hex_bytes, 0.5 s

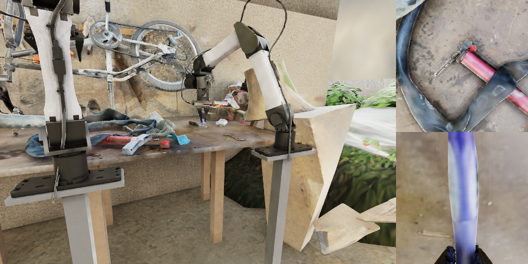R 24 142 893, 1 100 -1, 100 -1 -4, 13. L -424 -96 637, -18 88 45, 92 -2 40, 94. Camera 207, 0 22 98, 100 0 0

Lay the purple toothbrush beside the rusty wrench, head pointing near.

5C192B9577FA802519FFF800800800800800800000
